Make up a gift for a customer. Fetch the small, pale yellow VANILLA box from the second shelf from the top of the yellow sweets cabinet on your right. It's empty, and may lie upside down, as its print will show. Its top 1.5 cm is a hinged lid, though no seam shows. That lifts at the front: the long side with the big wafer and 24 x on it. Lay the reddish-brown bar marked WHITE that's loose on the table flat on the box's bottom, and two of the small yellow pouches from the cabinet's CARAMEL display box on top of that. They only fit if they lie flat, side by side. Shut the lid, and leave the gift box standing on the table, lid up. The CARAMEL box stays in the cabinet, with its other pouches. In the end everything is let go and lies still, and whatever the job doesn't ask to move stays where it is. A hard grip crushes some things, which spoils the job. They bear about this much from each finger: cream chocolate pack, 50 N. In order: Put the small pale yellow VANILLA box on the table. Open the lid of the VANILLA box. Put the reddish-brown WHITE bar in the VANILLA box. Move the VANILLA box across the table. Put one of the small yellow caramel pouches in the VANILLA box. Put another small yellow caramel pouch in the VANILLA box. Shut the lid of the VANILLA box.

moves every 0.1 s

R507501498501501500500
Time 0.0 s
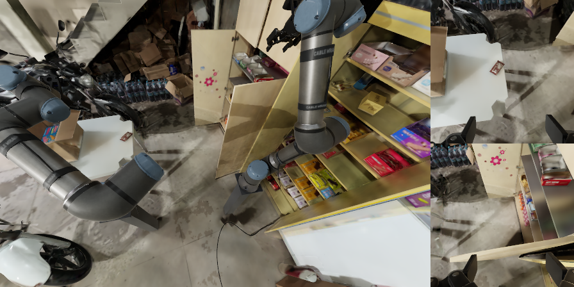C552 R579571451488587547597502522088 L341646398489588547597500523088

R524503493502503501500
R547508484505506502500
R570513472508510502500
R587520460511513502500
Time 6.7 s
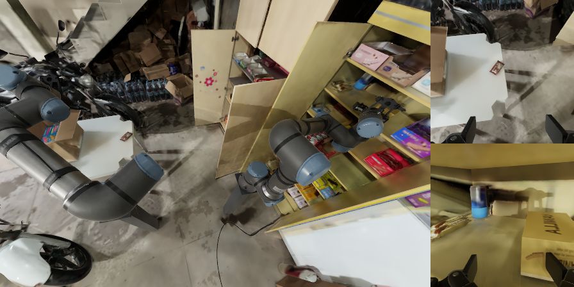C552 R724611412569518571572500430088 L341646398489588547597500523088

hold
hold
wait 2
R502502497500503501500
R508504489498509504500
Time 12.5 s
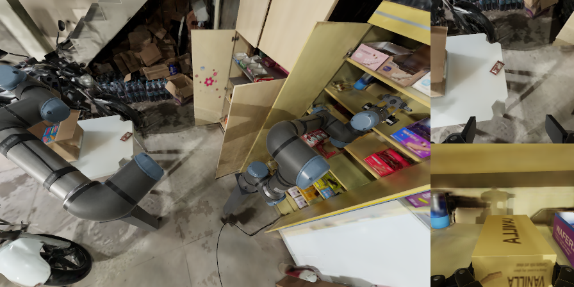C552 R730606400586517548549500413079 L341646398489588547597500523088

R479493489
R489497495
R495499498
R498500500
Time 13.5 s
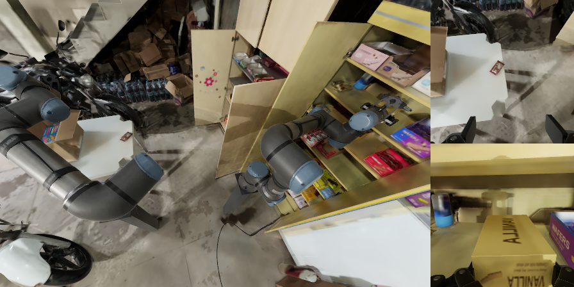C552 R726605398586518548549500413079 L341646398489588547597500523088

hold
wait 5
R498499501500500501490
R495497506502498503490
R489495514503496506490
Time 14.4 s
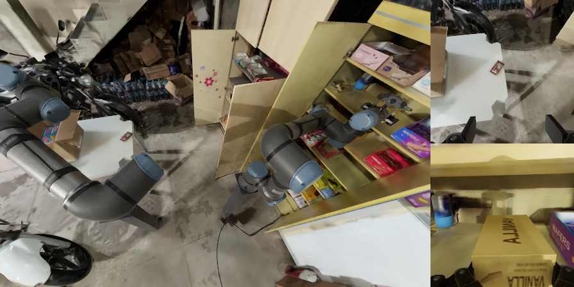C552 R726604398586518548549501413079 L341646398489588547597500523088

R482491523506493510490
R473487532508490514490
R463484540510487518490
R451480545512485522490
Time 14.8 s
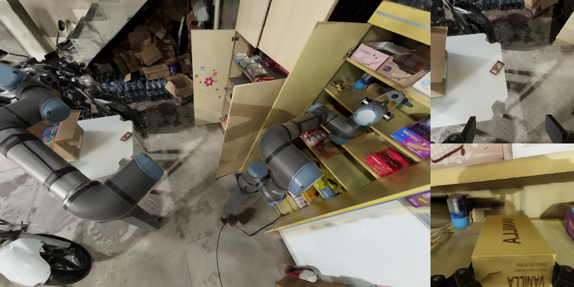C552 R720601405580523556555511417079 L341646398489588547597500523088

R440477548513484527490
R427474548514483531490
R416472546514482535490
R404471541513482538490
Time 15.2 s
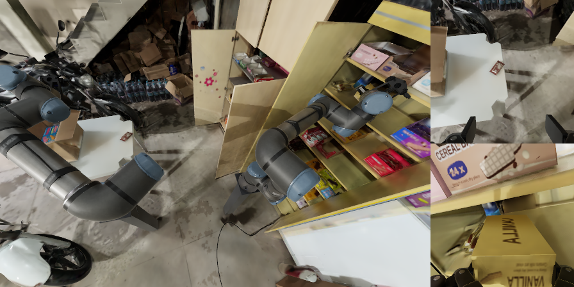C552 R705595417564533569560534428079 L341646398489588547597500523088

R394469534512482541490
R385468526511483544490
R379468517509484546490
R375468507507485546490
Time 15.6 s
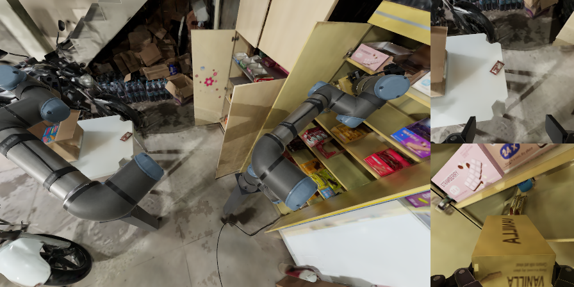C552 R678587424539544581553561441079 L341646398489588547597500523088

R373469497505487546490
R374470488503488545490
R378471480501489544490
R385473474499490542490
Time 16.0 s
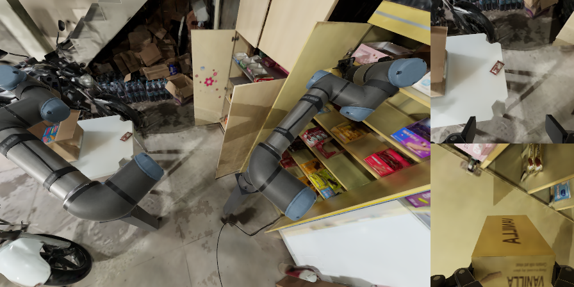C552 R648580423512551585532579448079 L341646398489588547597500523088

R394476470497492538490
R406478469496493534490
R420482470496494529490
R436486473496495523490
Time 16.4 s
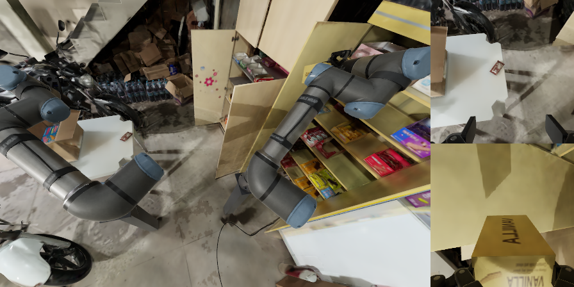C552 R625574416492553584511585448079 L341646398489588547597500523088

R454490480497497517490
R470494486498498511490
R483497492499499506490
R491499496500499503490
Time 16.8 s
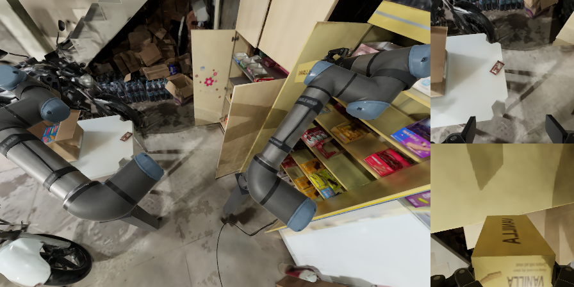C552 R617573412484553583503584446079 L341646398489588547597500523088

R495500498
R498500499
hold
hold
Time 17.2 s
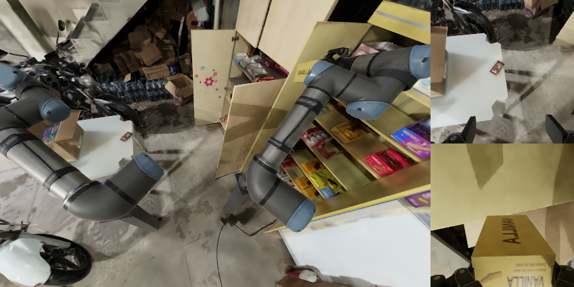C552 R616572411483553583502585447079 L341646398489588547597500523088

R499502502
R497503507500499502490
R492504514500497503490
R485505522501494505490
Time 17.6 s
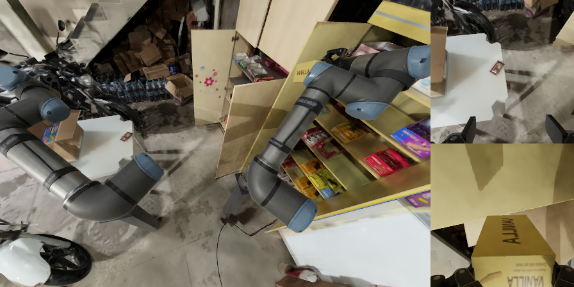C552 R615573413481553583502585447079 L341646398489588547597500523088

R477507531502491506490
R467510538503488508490
R456512544503486511490
R443515548503483513490
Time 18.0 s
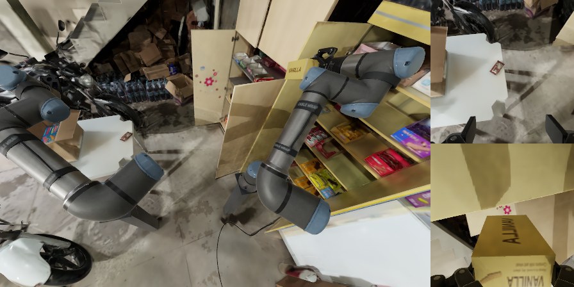C552 R608575421471550582501586448079 L341646398489588547597500523088

R430517548502481515490
R417518546502479517490
R404520540501477520490
R394521531499475522490
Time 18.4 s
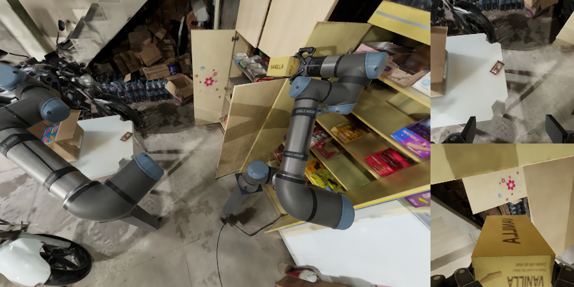C552 R589580433451543576498586450079 L341646398489588547597500523088

R385522519498474523490
R379523505495472524490
R376523491493471524490
R377524477491471525490
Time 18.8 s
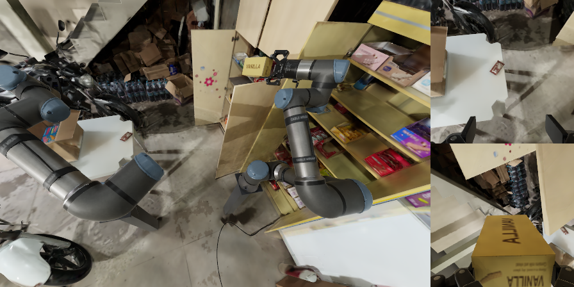C552 R561585436428533561493584446079 L341646398489588547597500523088

R382523464489470524490
R390523452488471523490
R400522443487471522490
R412520438486473520490
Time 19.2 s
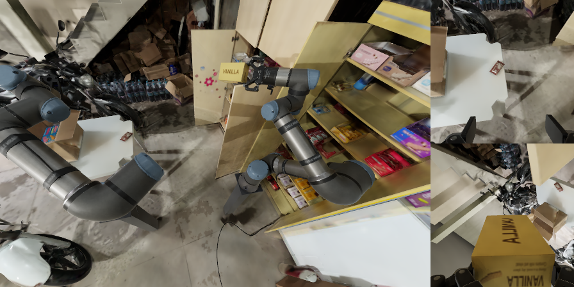C552 R534591426410522538492577437079 L341646398489588547597500523088

R425519436486474517490
R438516439486477515490
R451514444487480512490
R463511453489484509490
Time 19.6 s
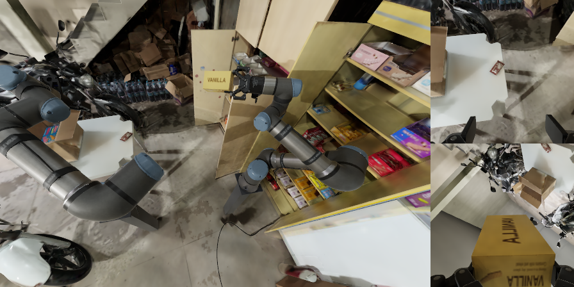C552 R518595412402513517496568427079 L341646398489588547597500523088

R474508465492488507490
R484505477495492504490
R491502487497496503490
R495501494
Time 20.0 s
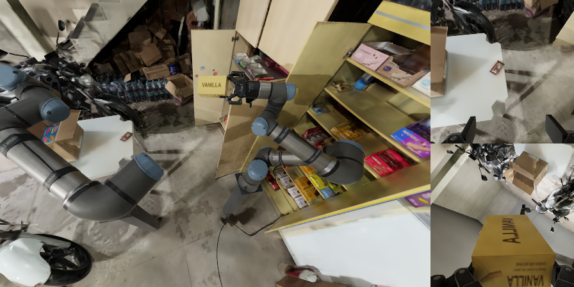C552 R513597405401509509499564423079 L341646398489588547597500523088

R498500497
hold
hold
hold
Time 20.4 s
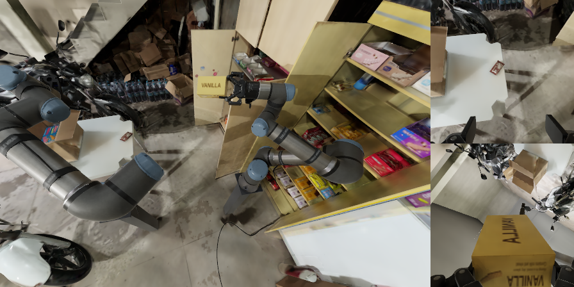C552 R513597405401509509499564423079 L341646398489588547597500523088

R498499501
R492500506
R482501512498501501490
R470503520497501502490
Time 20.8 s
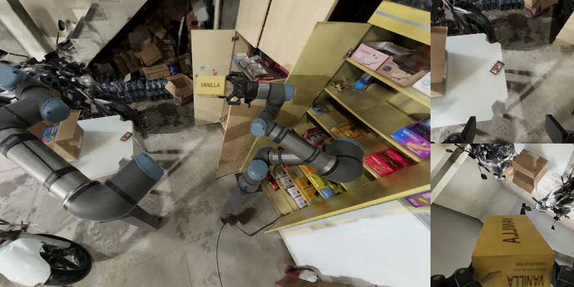C552 R511597406401508509498563423079 L341646398489588547597500523088

R458504528495502503490
R446508535494503504490
R434513542492503505490
R424520546491504506490
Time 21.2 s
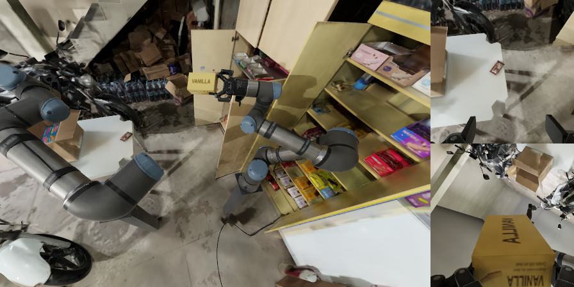C552 R499599414401506511495559420079 L341646398489588547597500523088

R415528548489504506490
R408537549488504507490
R404547548487504508490
R401558545487504509490
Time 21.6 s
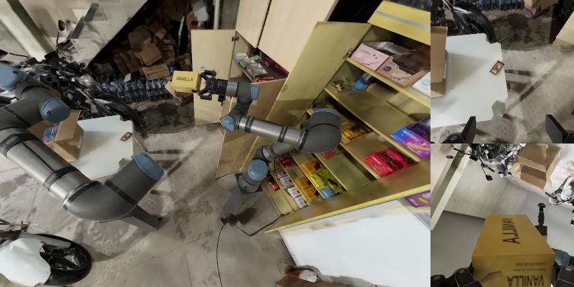C552 R478607425401501514489551414079 L341646398489588547597500523088

R402569541486504510490
R405579536485504510490
R410589530484504511490
R417597523484504511490
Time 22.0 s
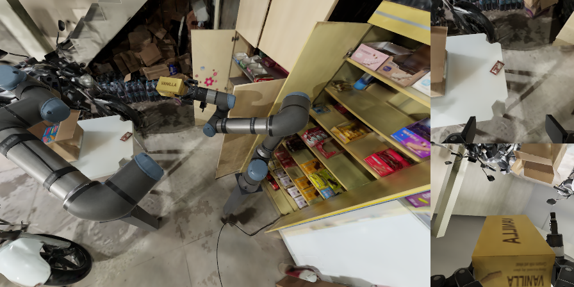C552 R454625435402495517482538409079 L341646398489588547597500523088

R425604517484503512490
R435608511484503512490
R446610505484503512490
R458609500485502511490
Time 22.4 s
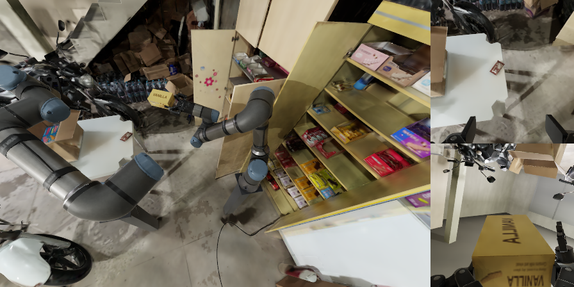C552 R438650438403487521476524406079 L341646398489588547597500523088

R468606496485502510490
R478601493486501510490
R486593492488501509490
R493583491489501508490
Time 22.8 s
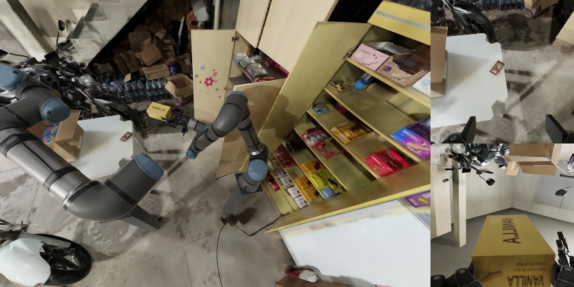C552 R431674436405482524474511404079 L341646398489588547597500523088

R498571492491500507490
R501557493492500506490
R502541495495500504490
R501527497497500502490
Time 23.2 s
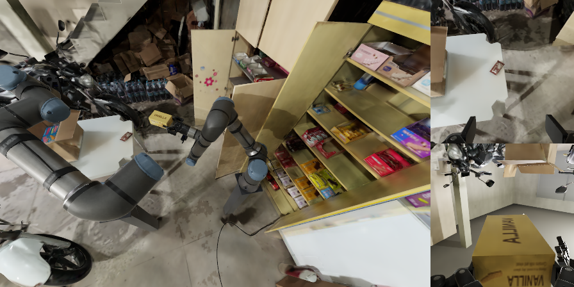C552 R431688434406479526473503404079 L341646398489588547597500523088

R501516499
R500508500
R500504501
R499502501
